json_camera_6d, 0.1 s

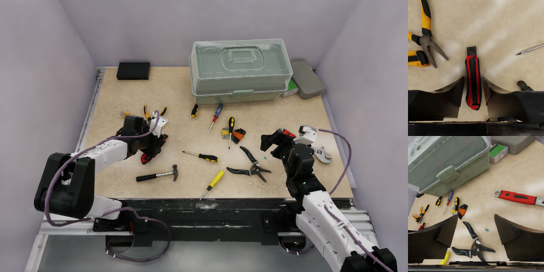R 274 17 844, -1 -68 73, 89 33 32, 92. L -210 45 937, 35 -4 94, 81 52 -28, 48. Camera 864, 0 -48 -88
{"right": {"position": [0.274, 0.017, 0.844], "rotation": [0.457, -0.651, -0.606, 0.889, 0.327, 0.320], "gripper": 0.092}, "left": {"position": [-0.210, 0.045, 0.937], "rotation": [0.478, -0.852, -0.215, 0.807, 0.523, -0.275], "gripper": 0.048}}

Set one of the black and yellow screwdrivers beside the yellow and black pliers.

{"right": {"position": [0.274, 0.016, 0.844], "rotation": [0.457, -0.651, -0.606, 0.889, 0.327, 0.320], "gripper": 0.092}, "left": {"position": [-0.212, 0.039, 0.924], "rotation": [0.476, -0.852, -0.218, 0.810, 0.521, -0.270], "gripper": 0.049}}
